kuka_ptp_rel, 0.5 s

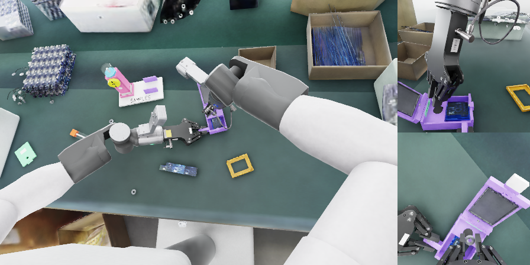R joints 73 39 -96 -87 86 54 -9, 477 -104 52, 22 22 -95, 71 -71 0, 15. L joints -31 31 69 -75 -33 -3 -28, 415 -67 16, 24 -88 -41, -97 -26 0, 10. Camera 152 -204 737, 33 19 -92, 6 -98 -18

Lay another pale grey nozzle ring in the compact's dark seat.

R: PTP_REL {A1 -0.24, A2 -0.18, A3 -0.45, A4 0.28, A5 -0.22, A6 -0.62, A7 0.11}
R: GRIP(0.0)
L: GRIP(0.0)
